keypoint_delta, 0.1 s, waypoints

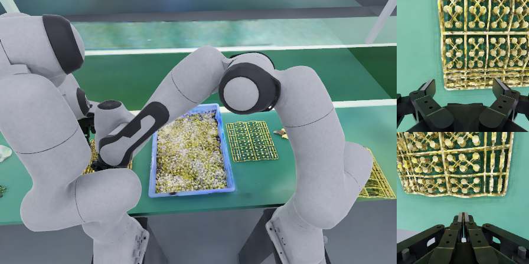R -339 788 412, -22 94 -26, 97 23 2, 1. L -470 804 613, 1 100 -8, 7 -8 -99, 85. Camera 858, 0 77 63, 100 0 0

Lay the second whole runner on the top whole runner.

R499502500504503504495501504 L499501501498501501501500501
